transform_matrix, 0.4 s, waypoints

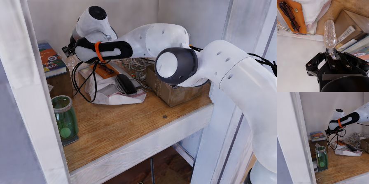R 950 138 195, 66 14 -74, -21 98 0, 27. Camera -81 509 756, 64 -48 -60, -60 -80 0
matrix: -0.725 -0.213 0.655 0.950 -0.157 0.977 0.144 0.138 -0.671 0.002 -0.742 0.195; gripper: 0.027

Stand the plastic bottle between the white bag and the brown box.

matrix: -0.726 -0.217 0.652 0.949 -0.161 0.976 0.145 0.138 -0.668 0.000 -0.744 0.193; gripper: 0.006
